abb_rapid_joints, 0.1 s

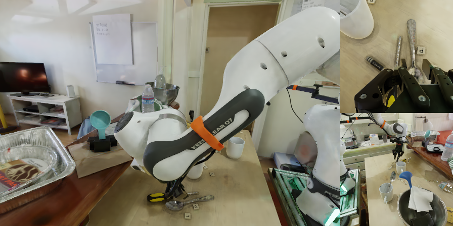R joints 55 38 -38 -103 10 103 -22, 484 150 63, -41 -35 -84, -58 81 -5, 36. Camera 411 593 516, 27 -90 -34, -96 -29 3
MoveAbsJ [55.3,38.1,-38.2,-102.7,10.0,103.3,-22.2], vmax, fine, tool0;
g_MoveTo 35.6;

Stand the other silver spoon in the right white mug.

MoveAbsJ [53.3,39.4,-36.7,-99.7,11.7,100.5,-24.4], vmax, fine, tool0;
